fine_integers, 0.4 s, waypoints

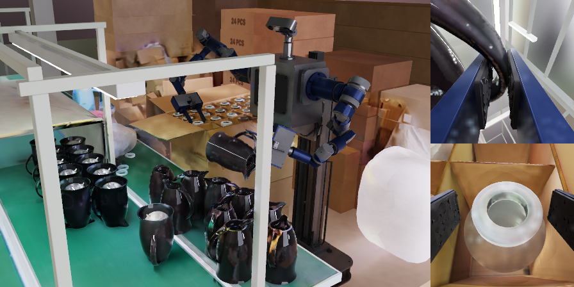R 160 -489 259, 0 80 -60, 100 0 0, 72. L 344 181 409, 82 -38 43, -48 -2 88, 11. Camera 1330 1418 946, -52 -78 -34, -83 56 0
15959,-48856,25905,-16642,-16620,-8306,7210,34351,18056,40920,10801,5325,12000,1057

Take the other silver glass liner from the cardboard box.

16086,-48203,25496,-16650,-16646,-8286,1677,34347,18055,40925,10798,5325,11995,0
